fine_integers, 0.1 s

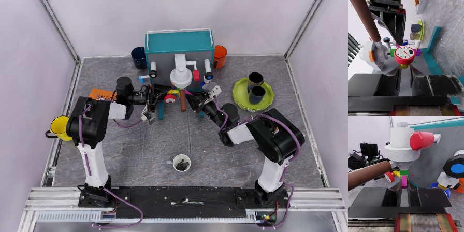R 376 -24 178, 68 71 19, 72 -69 -1, 14. L 405 58 159, 0 -100 -3, 3 3 -100, 20. Camera -162 11 952, 49 3 -87, 1 -100 -2
37602,-2373,17778,-15518,-6489,-18750,1350,40467,5764,15856,323,22377,-21675,1977

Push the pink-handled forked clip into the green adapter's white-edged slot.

38073,-1874,17885,-15413,-6467,-19002,0,40468,5765,15854,321,22378,-21674,0
